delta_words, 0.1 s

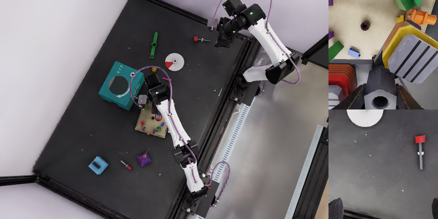R 255 1129 597, -37 93 6, 17 0 98, 76. L -14 1214 283, -1 100 1, 13 -1 99, 24. Camera 1369, 0 98 22, 100 0 0

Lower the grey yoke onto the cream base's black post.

R right 0 close 1 L left 19 up 29 near 17 tipaway 3 ccw 3 tipleft 1 close 24
